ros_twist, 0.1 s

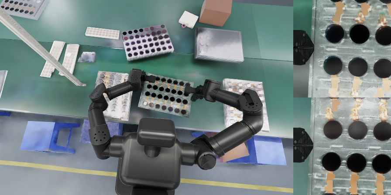R 417 -336 27, 0 2 -100, 99 -11 0, 0. L 477 100 27, 0 -2 -100, -100 9 0, 0. Camera 24 34 1177, 31 1 -95, 8 -100 1

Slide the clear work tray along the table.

right_twist: {linear: {x: -0.006, y: -0.001, z: -0.001}, angular: {x: 0.00, y: 0.00, z: 0.00}}
right_gripper: {position: 0.000}
left_twist: {linear: {x: 0.005, y: -0.001, z: 0.000}, angular: {x: 0.00, y: 0.00, z: 0.00}}
left_gripper: {position: 0.000}
